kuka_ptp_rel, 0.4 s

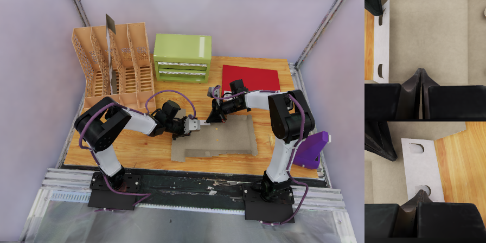R joints 19 112 63 -18 -57 -43, 311 -64 44, -8 86 -50, 94 -10 -31, 0. L joints -39 97 36 16 30 39, 242 20 22, 15 -77 -62, -99 -7 -15, 0. Camera -197 22 895, 50 3 -87, 7 -100 0

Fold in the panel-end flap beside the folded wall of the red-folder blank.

R: PTP_REL {A1 -2.70, A2 -8.46, A3 -3.48, A4 -9.88, A5 0.47, A6 -11.82}
L: PTP_REL {A1 0.06, A2 0.57, A3 -0.25, A4 -0.63, A5 0.07, A6 0.14}
